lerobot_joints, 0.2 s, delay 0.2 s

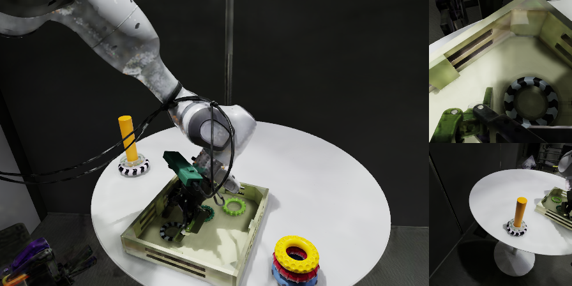R joints 14 47 -23 -103 21 104 -5, 450 -39 19, -63 15 -77, 26 96 -2, 88. Camera 175 -487 548, 61 63 -48, 72 -70 0
{"j1.pos": 14.2, "j2.pos": 46.7, "j3.pos": -23.1, "j4.pos": -102.8, "j5.pos": 21.3, "j6.pos": 103.9, "j7.pos": -5.4, "grip.pos": 100}

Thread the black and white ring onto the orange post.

{"j1.pos": 13.2, "j2.pos": 47.8, "j3.pos": -22.4, "j4.pos": -101.5, "j5.pos": 21.5, "j6.pos": 103.5, "j7.pos": -6.5, "grip.pos": 55}
